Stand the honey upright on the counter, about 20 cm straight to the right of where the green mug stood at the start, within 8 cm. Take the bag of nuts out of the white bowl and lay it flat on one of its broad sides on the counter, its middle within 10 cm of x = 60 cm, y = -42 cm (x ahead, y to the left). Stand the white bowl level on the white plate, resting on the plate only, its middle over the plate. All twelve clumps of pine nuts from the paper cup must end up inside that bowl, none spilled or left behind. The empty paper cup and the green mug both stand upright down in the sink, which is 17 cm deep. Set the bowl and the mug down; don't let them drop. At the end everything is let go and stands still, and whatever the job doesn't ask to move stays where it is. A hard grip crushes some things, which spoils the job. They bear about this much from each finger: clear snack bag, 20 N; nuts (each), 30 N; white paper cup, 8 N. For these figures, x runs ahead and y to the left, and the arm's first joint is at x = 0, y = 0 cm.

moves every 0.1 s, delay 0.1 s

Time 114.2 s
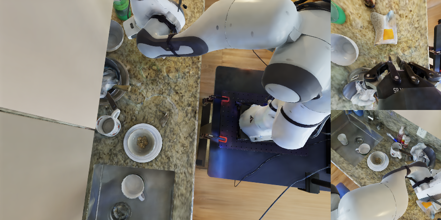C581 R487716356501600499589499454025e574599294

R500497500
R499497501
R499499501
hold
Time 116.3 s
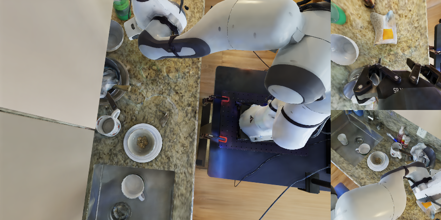C581 R487715356500600500589500454088e575598294

hold
hold
hold
hold
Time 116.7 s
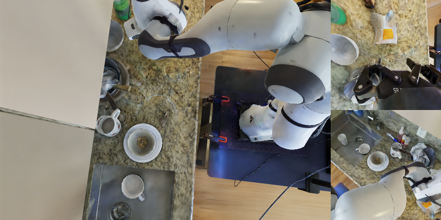C581 R487715356500600500589500454088e575598294

hold
hold
hold
hold
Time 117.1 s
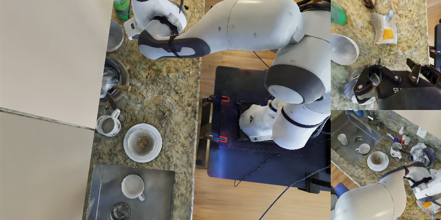C581 R487715356500600500589501454088e575598294

hold
hold
hold
hold
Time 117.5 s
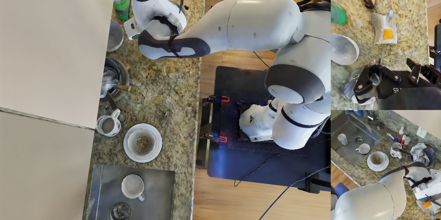C581 R487715356500600500589501454088e575598294

done
